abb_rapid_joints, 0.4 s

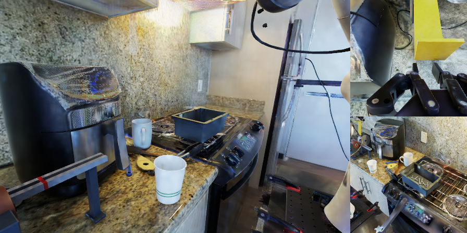R joints 32 38 23 -62 -43 115 60, 644 524 338, 56 -2 -83, 2 100 -1, 29. Camera 205 535 319, 53 -81 -25, -83 -55 3
MoveAbsJ [31.5,37.9,22.5,-62.0,-43.4,115.5,60.0], vmax, fine, tool0;
g_MoveTo 28.6;

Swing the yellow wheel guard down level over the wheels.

MoveAbsJ [31.1,33.0,21.6,-70.8,-43.5,119.7,62.7], vmax, fine, tool0;
g_MoveTo 28.1;
